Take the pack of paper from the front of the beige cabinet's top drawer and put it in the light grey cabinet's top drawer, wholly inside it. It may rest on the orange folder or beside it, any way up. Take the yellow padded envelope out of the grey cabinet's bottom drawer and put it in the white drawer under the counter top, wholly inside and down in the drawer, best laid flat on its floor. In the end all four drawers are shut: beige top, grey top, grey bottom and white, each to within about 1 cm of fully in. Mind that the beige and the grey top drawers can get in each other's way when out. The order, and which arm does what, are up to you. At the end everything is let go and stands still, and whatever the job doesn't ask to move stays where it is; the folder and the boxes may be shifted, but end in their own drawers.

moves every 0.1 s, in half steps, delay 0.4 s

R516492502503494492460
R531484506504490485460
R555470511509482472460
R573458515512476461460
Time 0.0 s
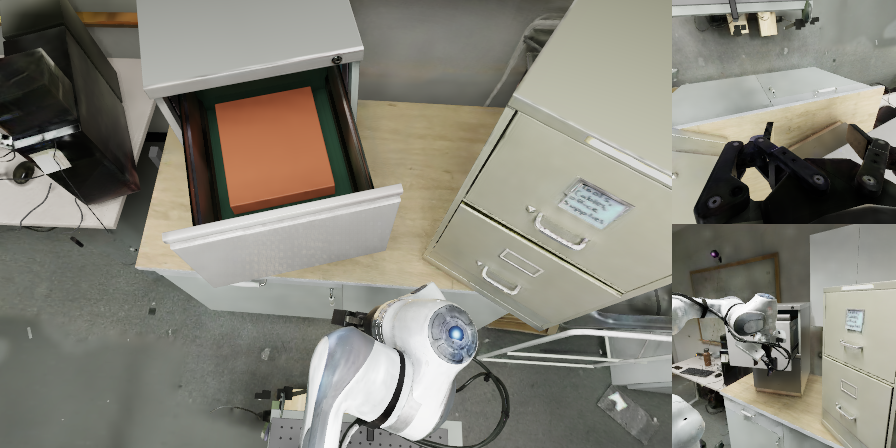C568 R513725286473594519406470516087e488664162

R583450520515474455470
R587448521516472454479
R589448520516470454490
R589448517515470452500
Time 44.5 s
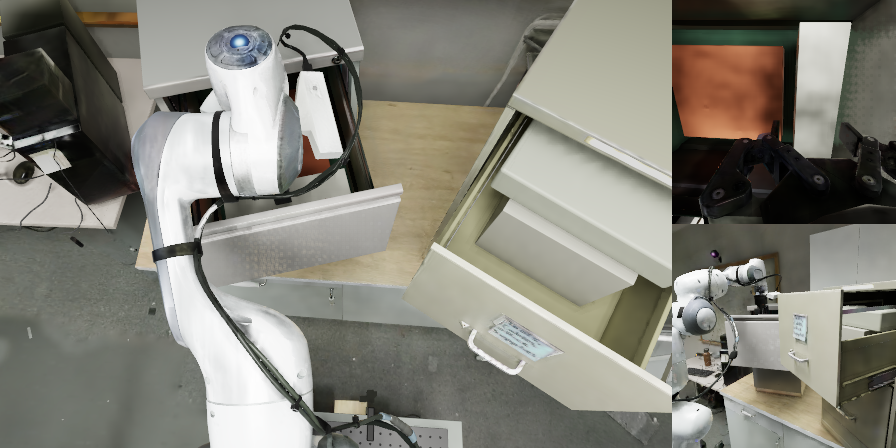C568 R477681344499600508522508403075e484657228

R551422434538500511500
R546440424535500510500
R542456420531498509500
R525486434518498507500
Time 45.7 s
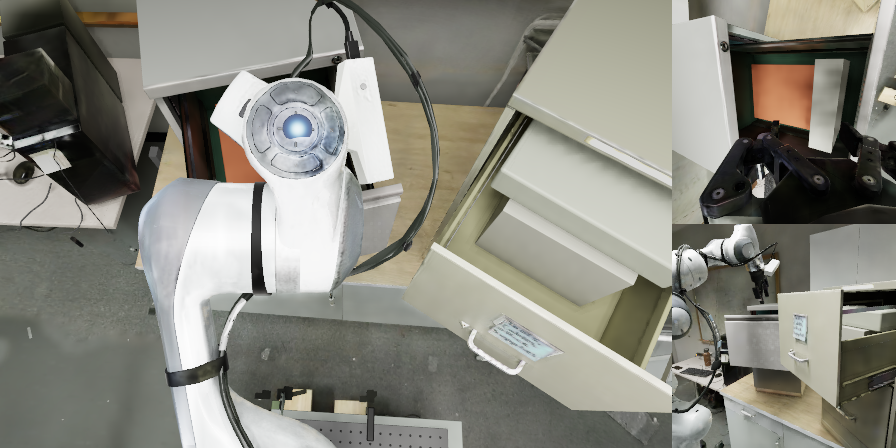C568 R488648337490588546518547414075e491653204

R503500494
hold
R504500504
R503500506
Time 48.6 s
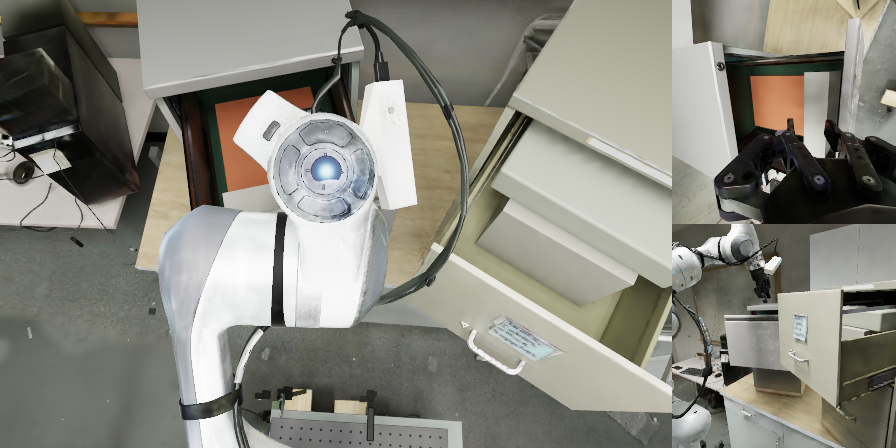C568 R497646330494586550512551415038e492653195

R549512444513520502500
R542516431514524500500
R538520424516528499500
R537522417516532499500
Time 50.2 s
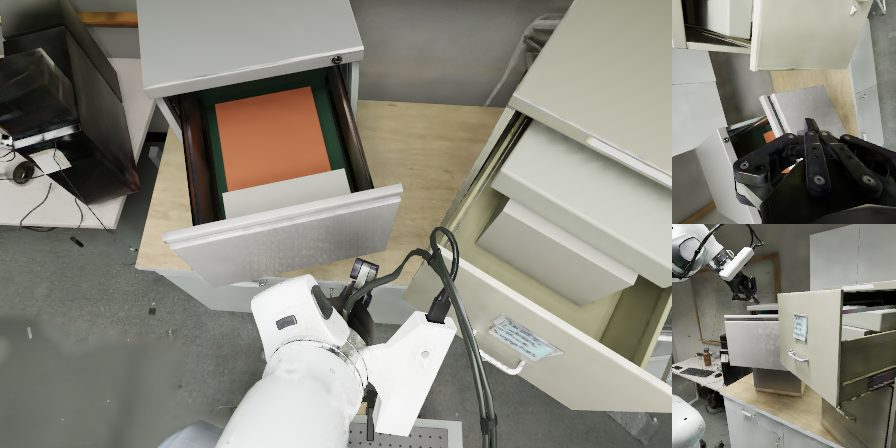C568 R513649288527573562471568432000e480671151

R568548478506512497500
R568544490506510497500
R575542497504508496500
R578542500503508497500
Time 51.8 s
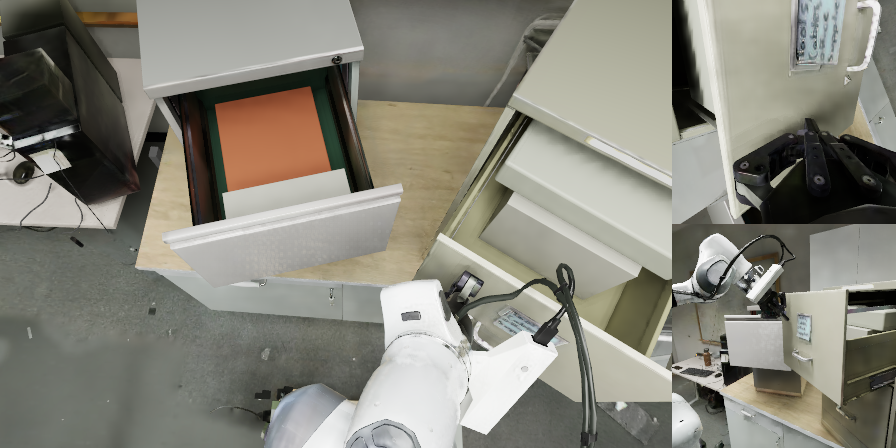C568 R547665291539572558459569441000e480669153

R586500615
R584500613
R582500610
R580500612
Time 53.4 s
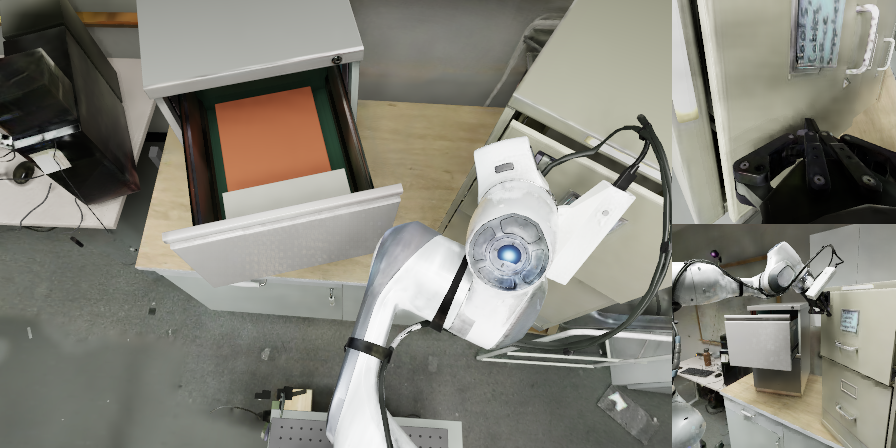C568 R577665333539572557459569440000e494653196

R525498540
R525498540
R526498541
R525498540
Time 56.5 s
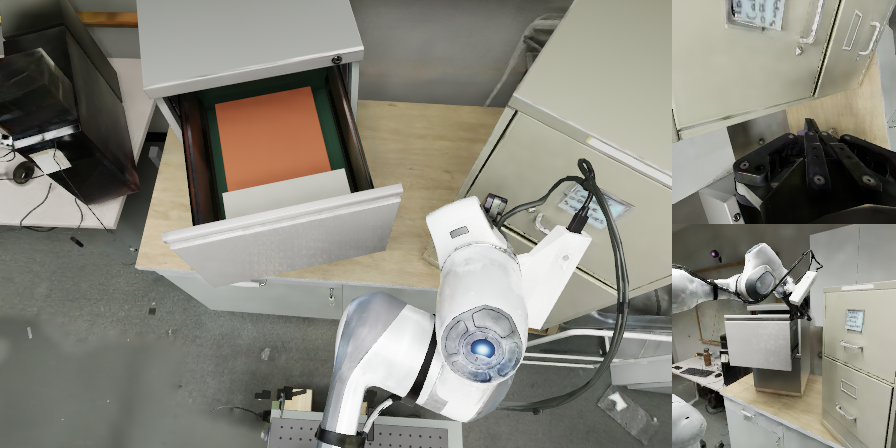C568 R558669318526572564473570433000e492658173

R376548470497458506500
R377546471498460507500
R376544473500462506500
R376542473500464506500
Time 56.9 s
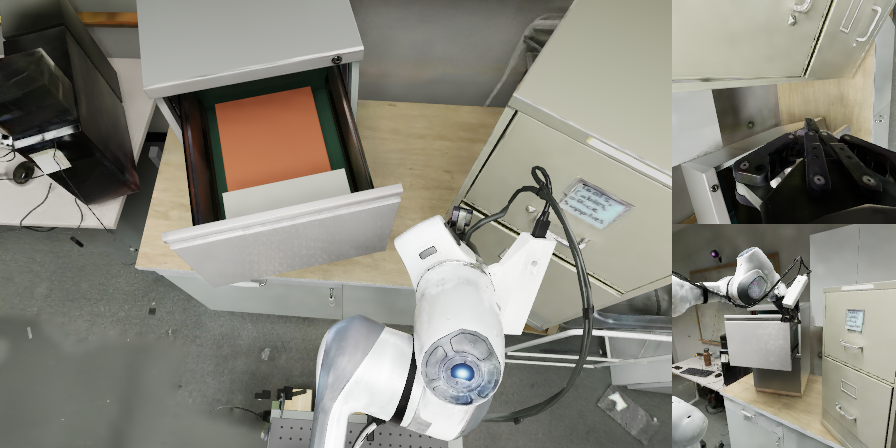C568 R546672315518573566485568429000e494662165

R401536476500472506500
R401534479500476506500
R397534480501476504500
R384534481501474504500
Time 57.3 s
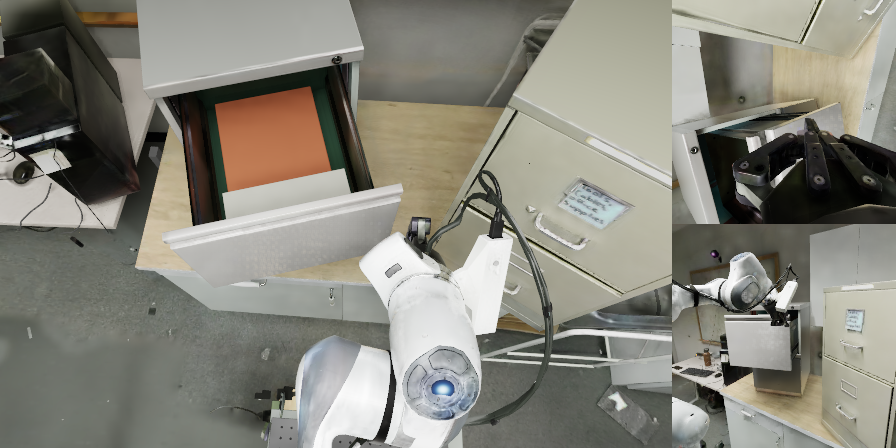C568 R531676314506574567497568426000e497666159

R406530483501478504500
R406530483504480504500
R403528483506480506500
R388530485506478506500
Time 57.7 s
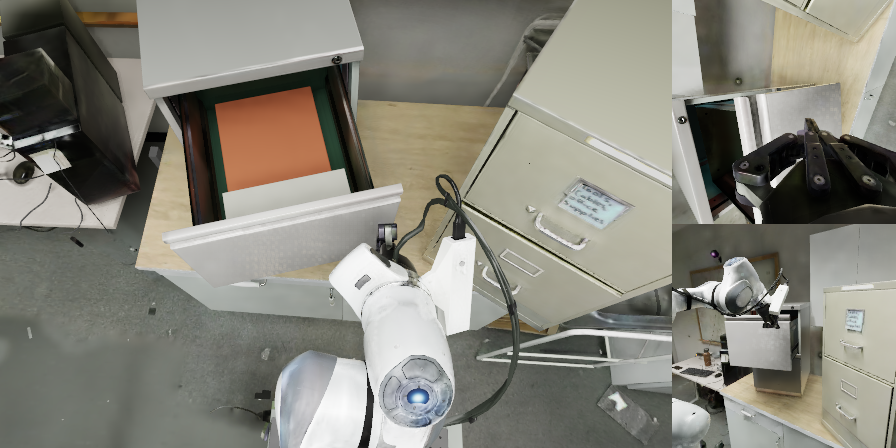C568 R519679312499573568504568427000e499669156

R410524487506482506500
R415524510507484504500
R417522530506486506500
R430520531506490506500
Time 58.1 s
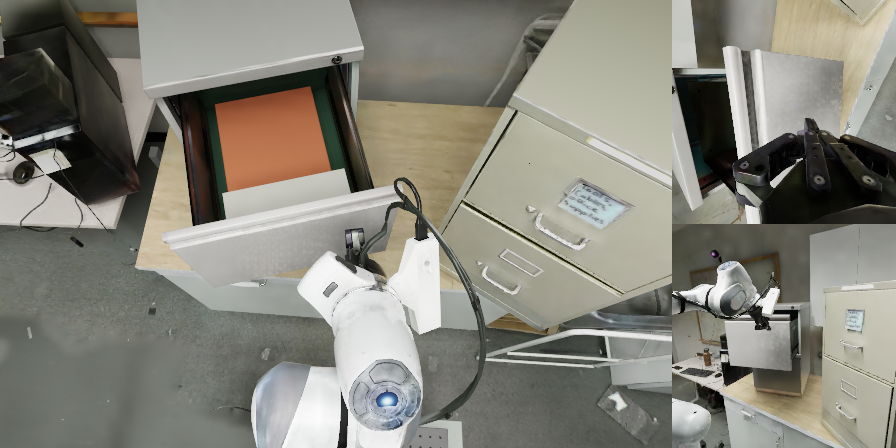C568 R507681311493573567510568427000e501671154

R441520554503492506500
R454516573503496506500
R464514566501498507500
R466510577
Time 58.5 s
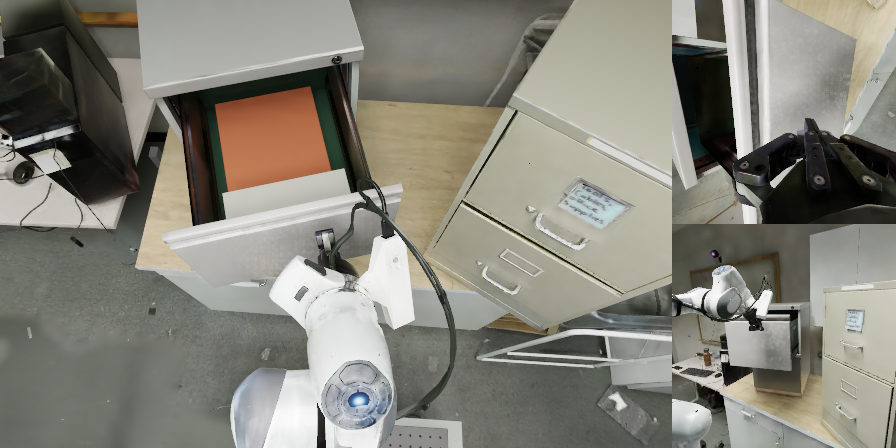C568 R496682313488572568516569430000e503671154

R465504590500500506500
R463504603
R459504615501500507500
R458504624501500507500
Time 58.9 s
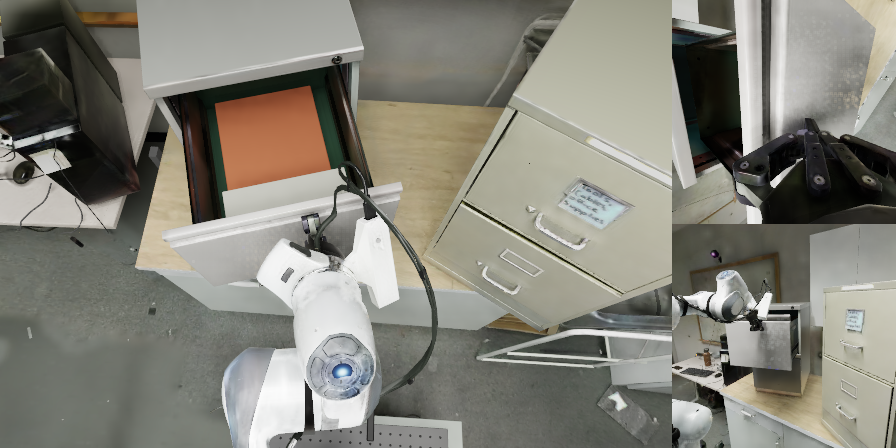C568 R492684320487571569517570431000e503667160

R457504622501500507500
R458504624
R458504624
R458504618
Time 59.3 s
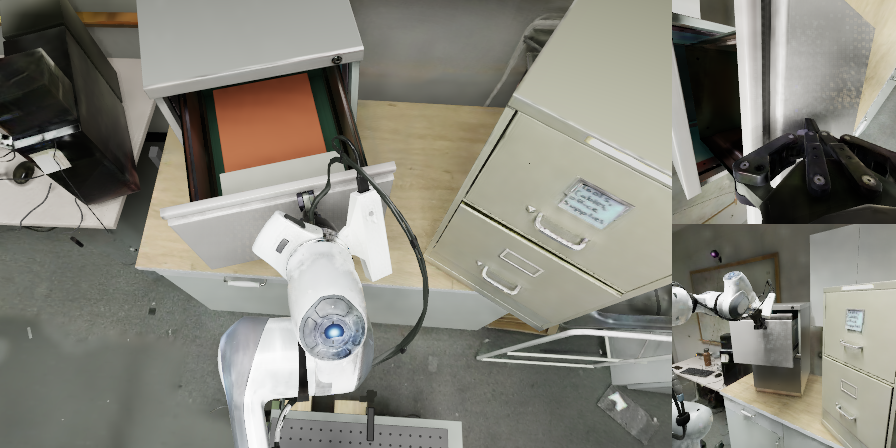C568 R490684330487572568517570430000e502662169

R458504621
R458504621
R458504618
R458504621
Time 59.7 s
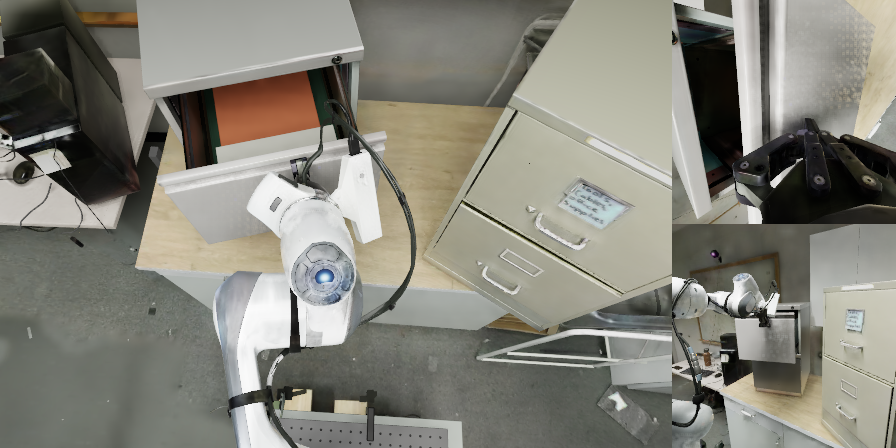C568 R486684345486572568516570430000e500656183

R458504621
R460504617
R460502611
R463502603
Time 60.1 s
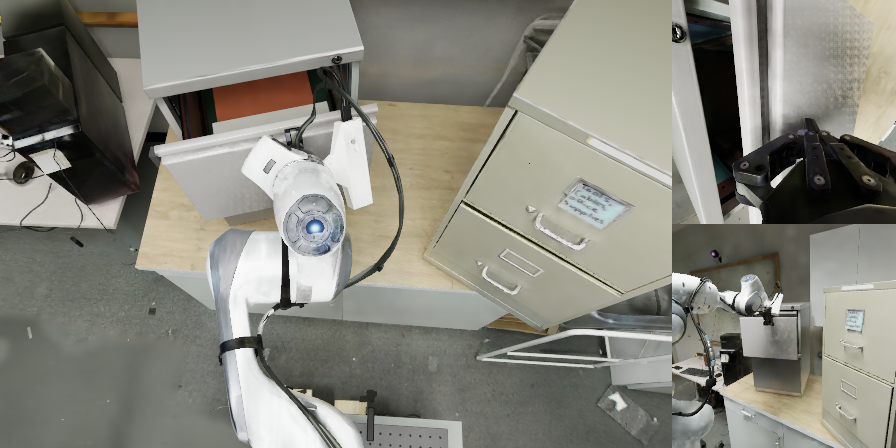C568 R483684359485572568515570430000e497654197

R468502579
R472502566
R474500556
R475500549
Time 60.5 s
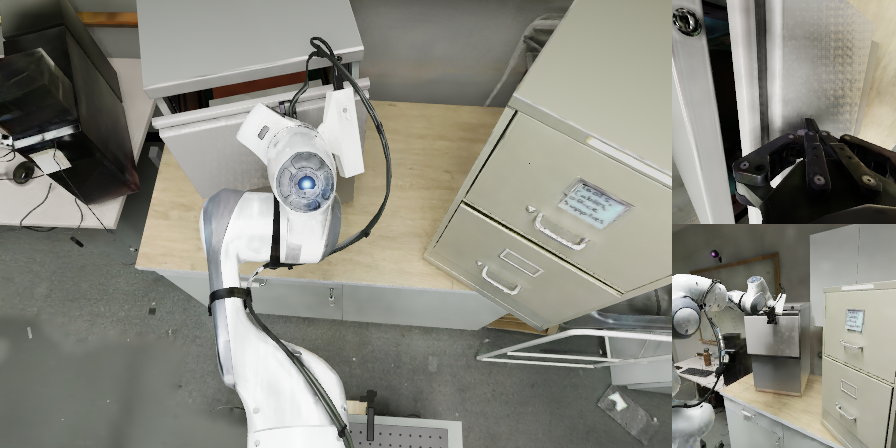C568 R480685372485572568515570430000e492653210

R475500543
R478500538
R478500529
R480498531
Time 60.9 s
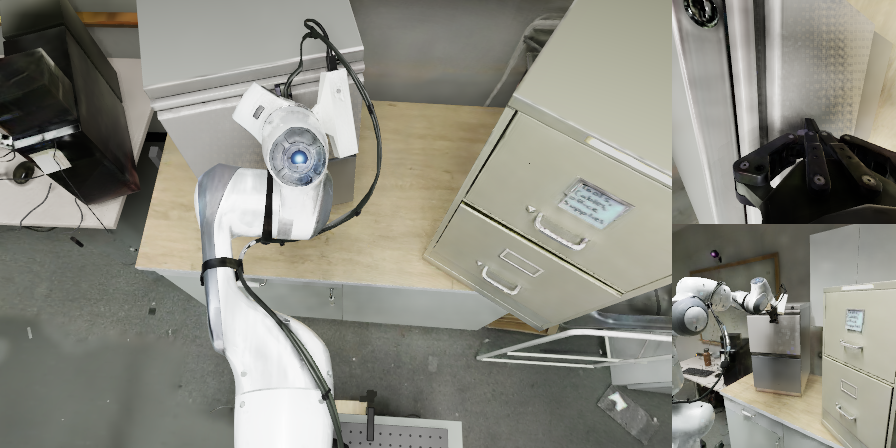C568 R478685381485571568515570430000e488654218

R477498536
R477498542
R475498546
R475498546
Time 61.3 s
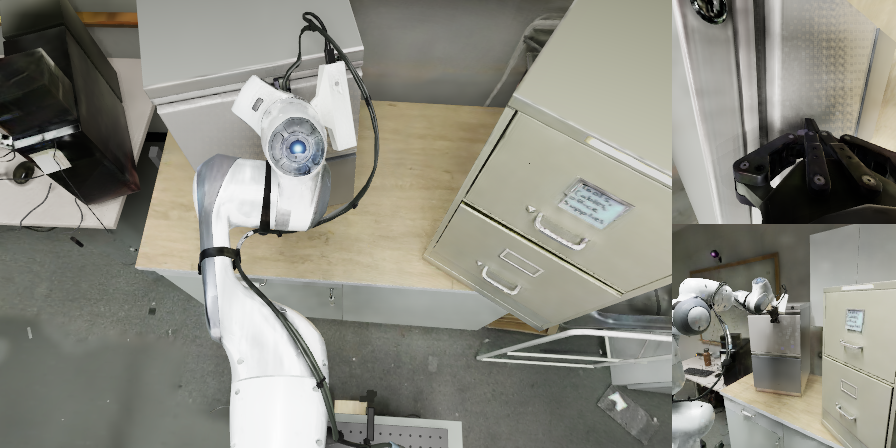C568 R478685383485572568515570430000e487655221

R475498546507500499500
R475498546507500499500
R475498546507500499500
R475498546507500499500
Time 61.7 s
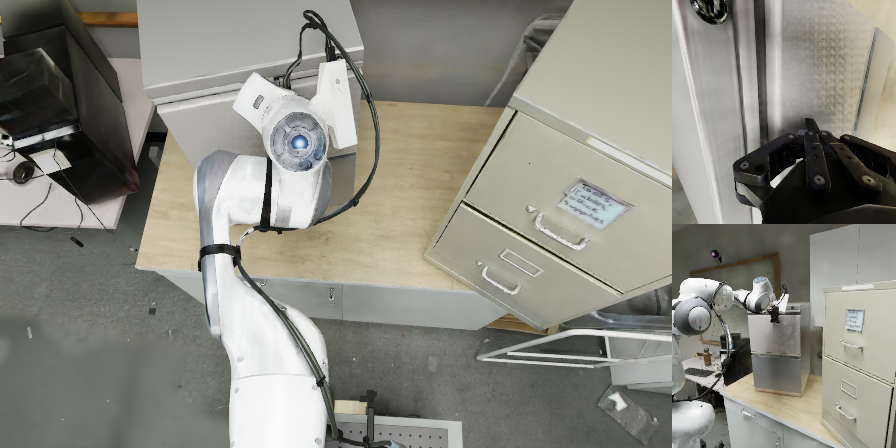C568 R478685383485573567515568429000e487655222

R475498546507500499500
R475498546507500499500
R475498546508500500500
R480510522507500499539
R486522497504500499539
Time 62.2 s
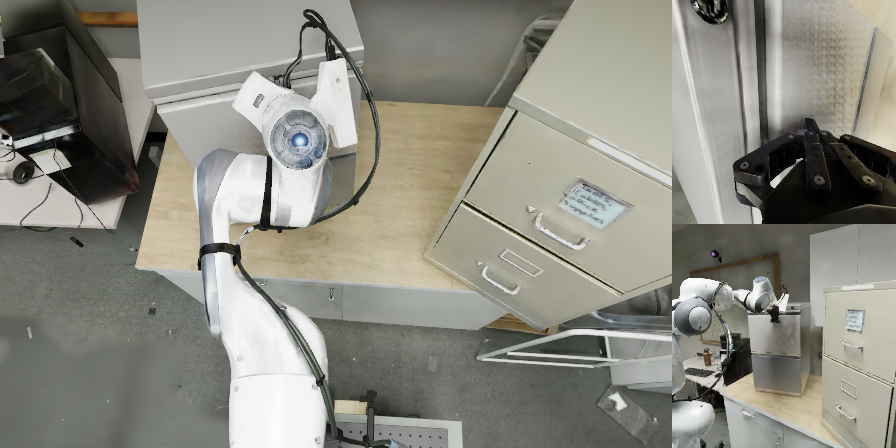C568 R478685383484573566515568428000e487655222

R492532472501500499537
R497538453501500496527
R501544432499500496519
R504548412497500497509
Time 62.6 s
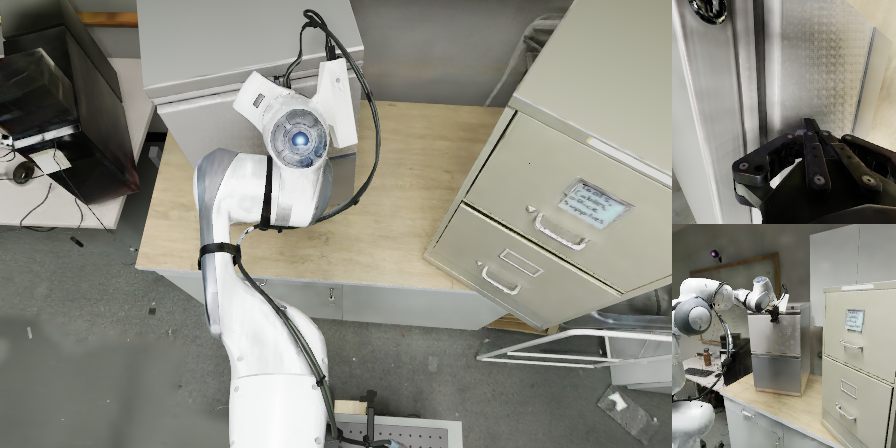C568 R478686382484574566515567428007e487655222

R503548391494500500500
R503546380493500501500
R499534401
R493542404494504503500
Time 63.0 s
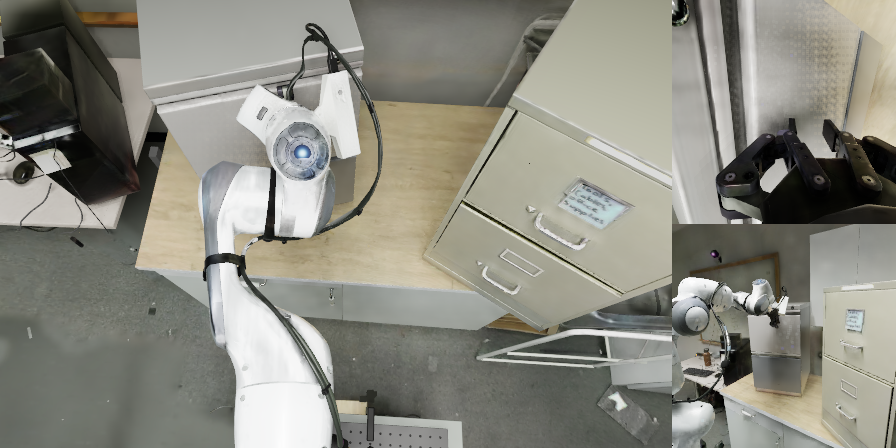C568 R480690378486575564517566427039e489654218

R489554405493508501500
R485568401492512500500
R484554421494510500500
R479560426494514503500
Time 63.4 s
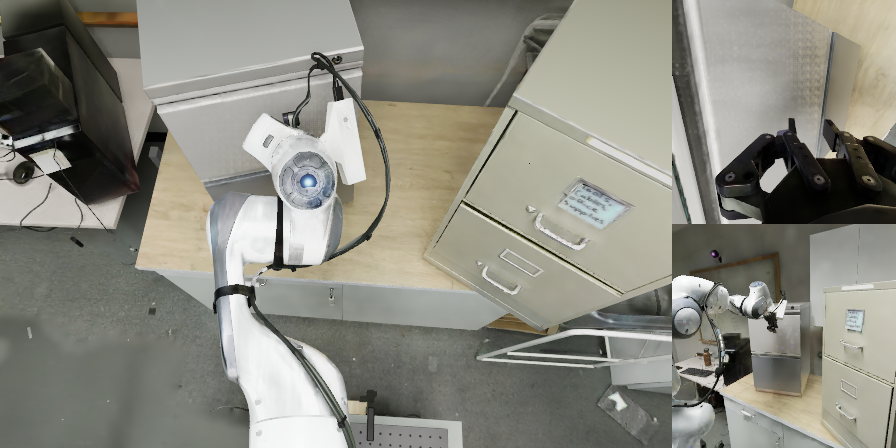C568 R482695367486578562517563424040e492653209

R474566430494518503500
R470580429493524501500
R475562443496518501500
R474564444496520501500
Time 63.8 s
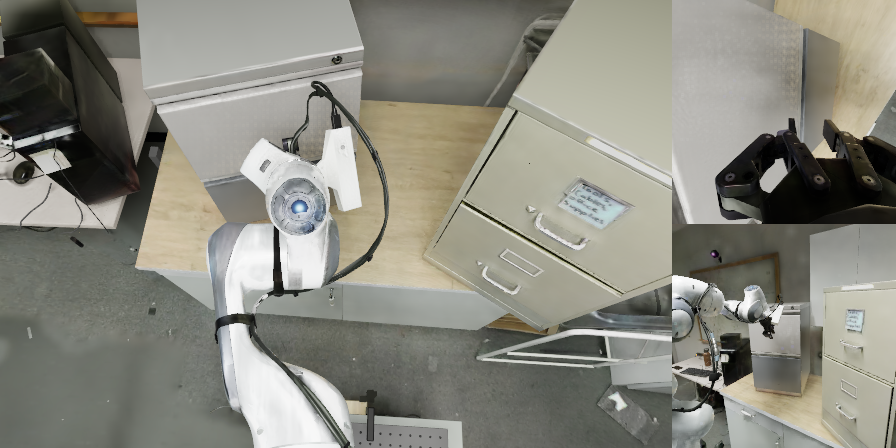C568 R481703358489581558514559420040e494653201

R474568444496522501500
R471578439493526501500
R475560449496520501500
R475562449496522501500
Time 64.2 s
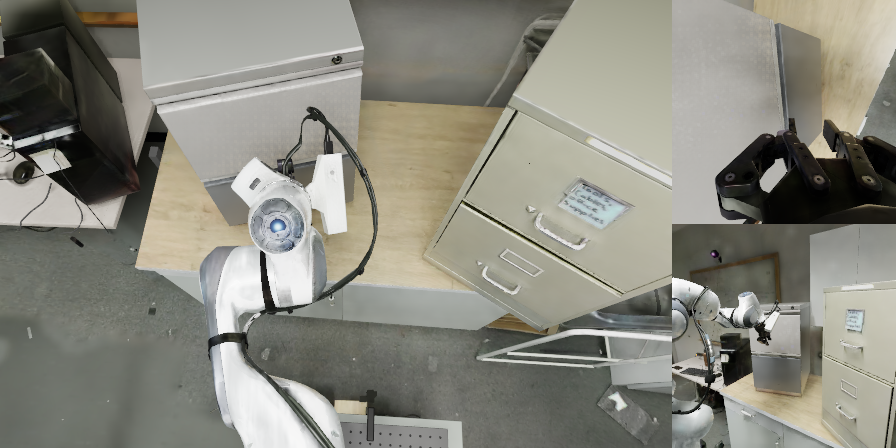C568 R478712351494584554506555416040e493653198

R475566446496524501500
R471576442494526500500
R477560450497520500500
R478562452497520500500
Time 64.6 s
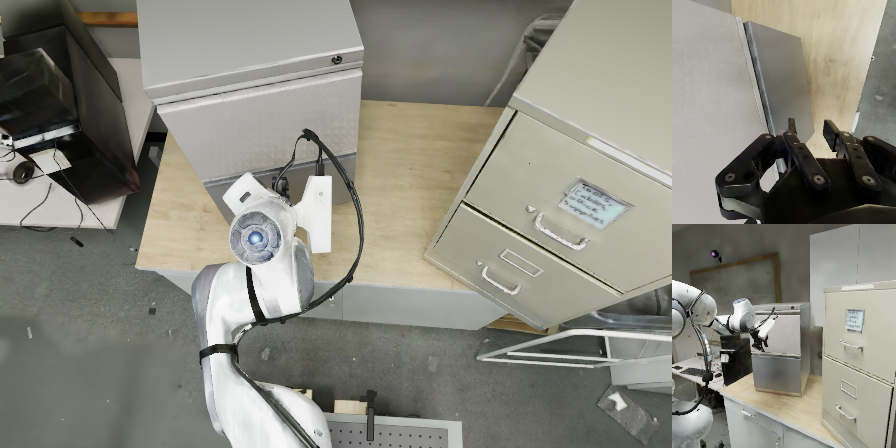C568 R474722346499587550496550414040e491653197

R478566452497524500500
R474576447494528500500
R478560457497520500500
R477566459496520499500
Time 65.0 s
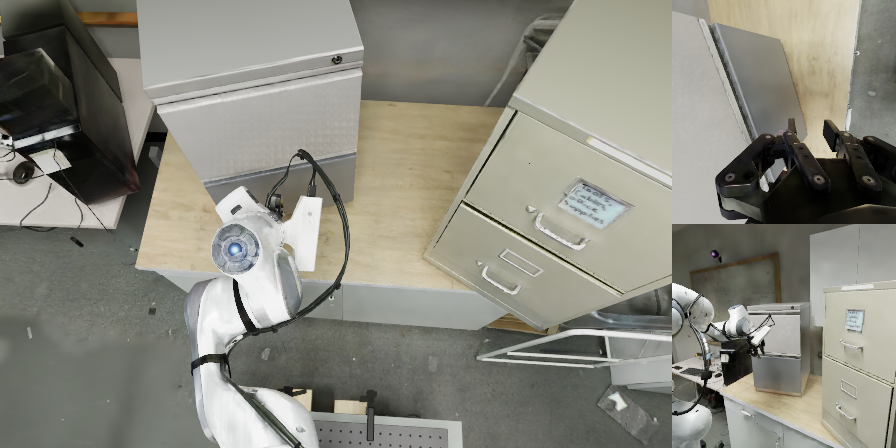C568 R470732341504589546486546412040e489653197

R478570457496520499500
R472582454496524499500
R479564461499518499500
R477566464500516497500
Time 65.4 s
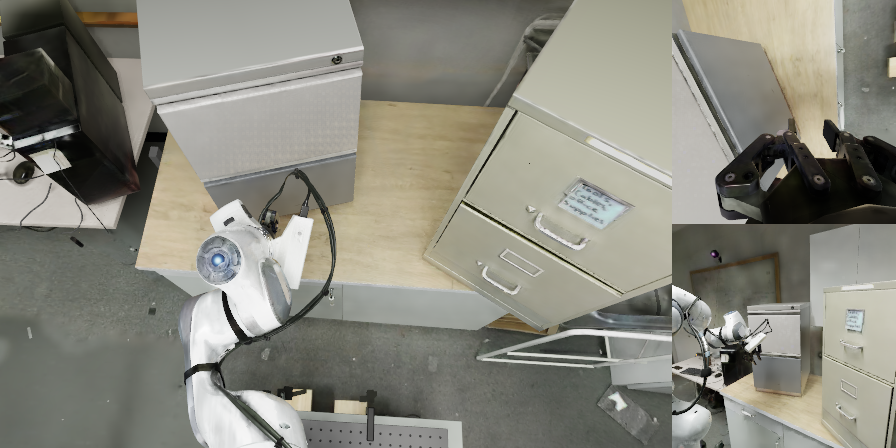C568 R466741335508591541476542413040e487653197

R474570467503514497500
R467580463504516496500
R474564470504512499500
R469566471506510497500
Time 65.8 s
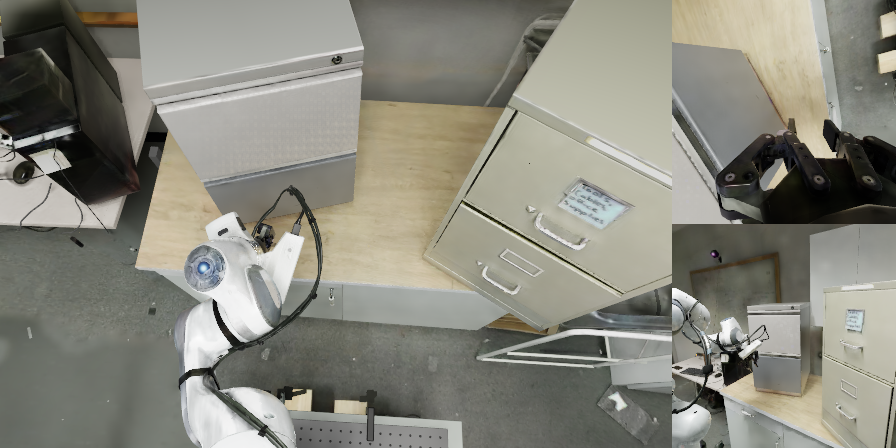C568 R462751330512592537467538414040e485653199

R469568474509508497500
R461580471510508496500
R469564474509506497500
R465566475511504497500
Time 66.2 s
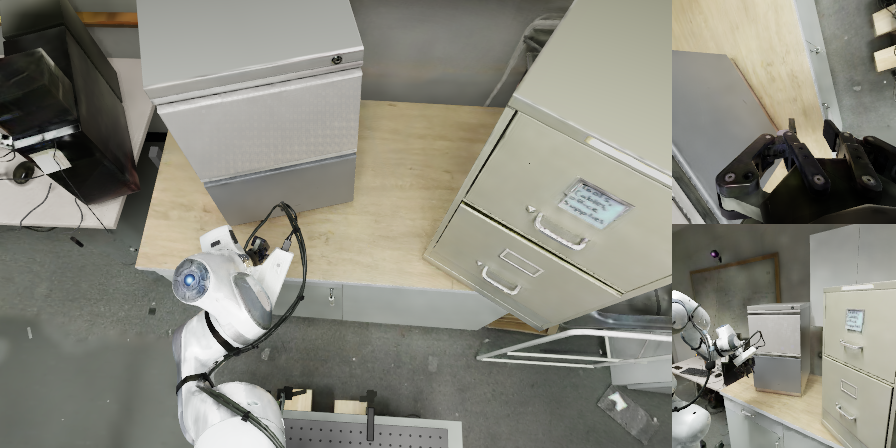C568 R458761327516592535462538416040e483653203

R462568478513502496500
R457578475516502496500
R464564477511502497500
R461566480511500497500
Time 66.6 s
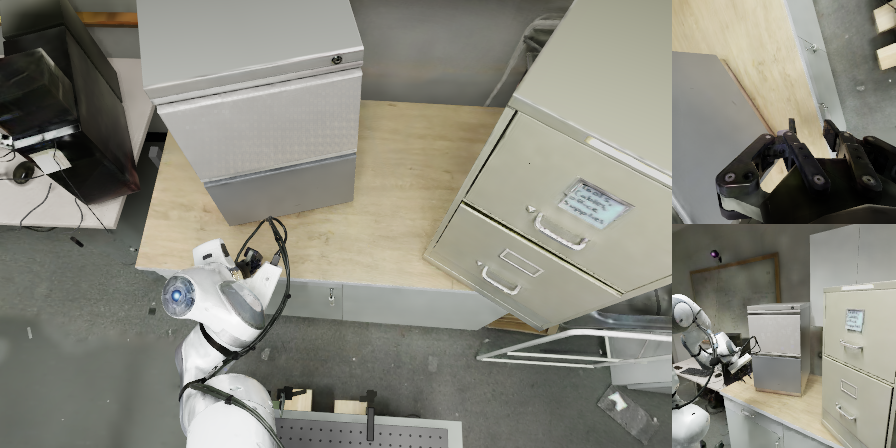C568 R453770324519591537459542419040e481653208

R458568482514498497500
R448574486518496496500
R458558491514496497500
R456560492513498496500
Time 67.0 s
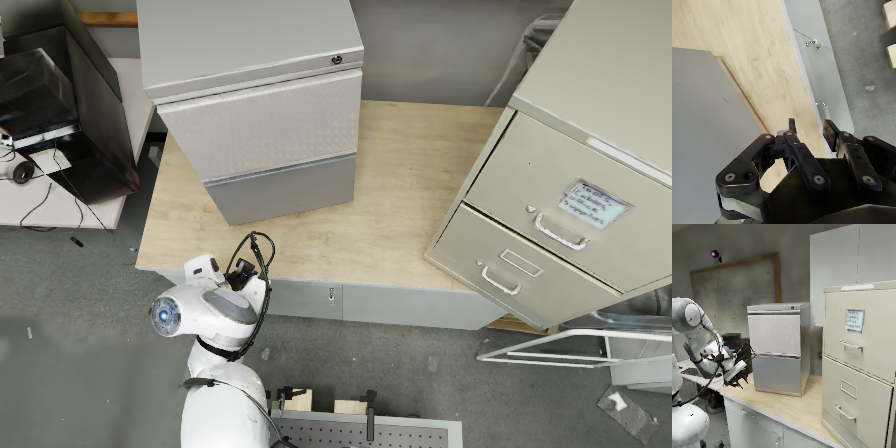C568 R447780322523588542460548422040e479654215

R455562496516498493500
R446570493520498492500
R455556494516498493500
R451560492516498493500
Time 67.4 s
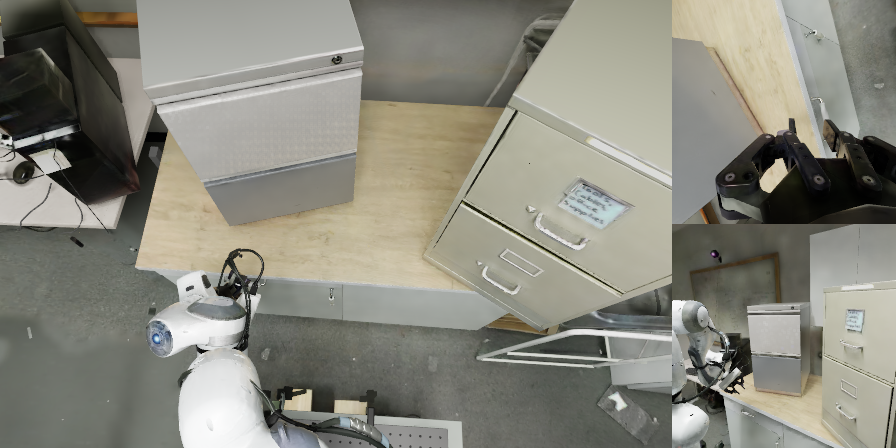C568 R441790320524585548462553424040e477656223

R449562496519496490500
R445570495521496490500
R453554495517496495500
R455562496518496493500
